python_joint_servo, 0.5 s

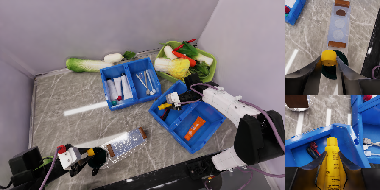R joints -1 102 64 -46 -62 -97, 333 -176 94, 5 88 -46, 97 6 23, 24. L joints 6 55 45 -56 59 58, 193 199 182, 30 -84 -46, -93 -37 5, 28. Camera 140 -4 758, 39 -10 -91, -25 -97 0
right.servo_j([-0.013, 1.789, 1.118, -0.796, -1.079, -1.700])
right.gripper.move(0.024)
left.servo_j([0.097, 0.955, 0.792, -0.985, 1.035, 1.006])
left.gripper.move(0.028)

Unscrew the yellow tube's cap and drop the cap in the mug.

right.servo_j([-0.006, 1.862, 1.071, -0.708, -1.035, -1.767])
right.gripper.move(0.000)
left.servo_j([0.088, 0.873, 0.576, -0.879, 0.988, 1.078])
left.gripper.move(0.000)
